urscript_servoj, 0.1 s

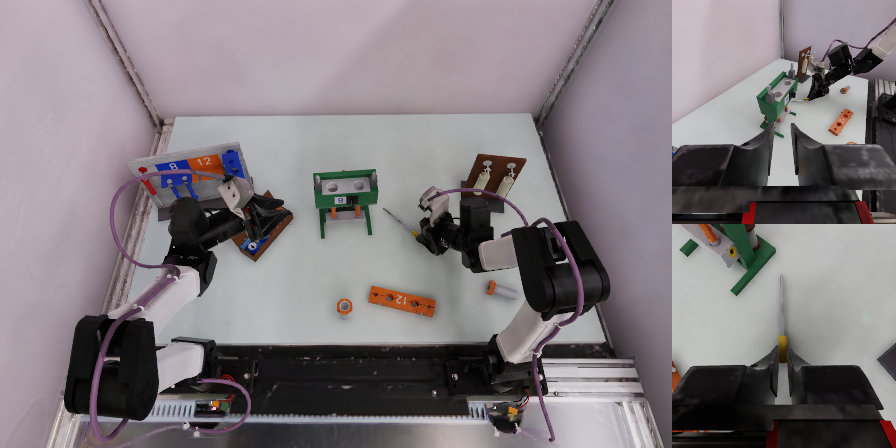R joints 9 98 30 29 -29 -22, 344 -182 20, 60 58 -56, 70 -72 0, 11. L joints -5 67 25 40 53 1, 300 143 221, 53 -85 0, -85 -53 0, 25. Camera -179 16 960, 51 2 -86, 1 -100 -1
servoj([0.1545, 1.7050, 0.5157, 0.4990, -0.5031, -0.3781]) # right
rq_move(221) # right
servoj([-0.0905, 1.1660, 0.4324, 0.7060, 0.9176, 0.0171]) # left
rq_move(180) # left

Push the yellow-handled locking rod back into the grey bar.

servoj([0.1522, 1.6495, 0.5352, 0.4262, -0.5081, -0.3878]) # right
rq_move(255) # right
rq_move(181) # left
